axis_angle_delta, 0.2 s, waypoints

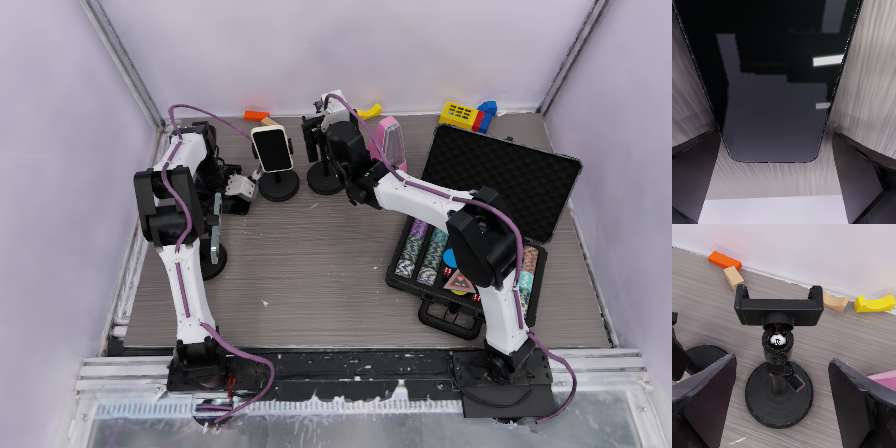R 492 56 217, 93 30 -21, 32 -95 3, 71. L 456 381 14, -1 -1 -100, -99 15 0, 86. Camera -175 18 965, 50 2 -87, -1 -100 -3

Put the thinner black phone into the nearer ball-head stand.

right position: -0.1 0.0 0.1; rotation: 0.07 0.39 0.92 0.2; gripper: 7.0
left position: 0.3 0.2 -0.1; rotation: 0.15 -0.22 -0.96 1.0; gripper: 8.6
